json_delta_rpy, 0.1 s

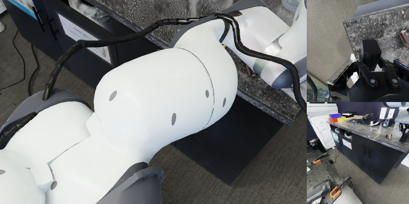R 863 -200 52, 33 -8 -94, 17 99 -3, 40. Camera 292 -200 733, 36 30 -88, 64 -77 0

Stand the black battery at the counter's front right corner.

{"arm": {"position": {"x": -0.2, "y": 0.2, "z": -2.6}, "grip": 0.00}}
